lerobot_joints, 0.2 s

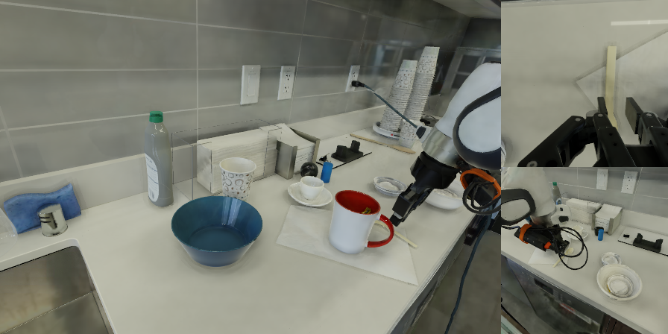R joints -4 -11 -13 -168 5 170 -20, 370 -101 49, 20 0 -98, 2 100 0, 27. Camera 220 506 393, 67 -61 -43, -64 -76 8
{"j1.pos": -3.7, "j2.pos": -10.6, "j3.pos": -12.8, "j4.pos": -168.3, "j5.pos": 5.3, "j6.pos": 169.6, "j7.pos": -19.5, "grip.pos": 31}

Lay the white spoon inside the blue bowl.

{"j1.pos": -3.2, "j2.pos": -9.7, "j3.pos": -13.2, "j4.pos": -167.3, "j5.pos": 5.5, "j6.pos": 169.6, "j7.pos": -19.9, "grip.pos": 32}
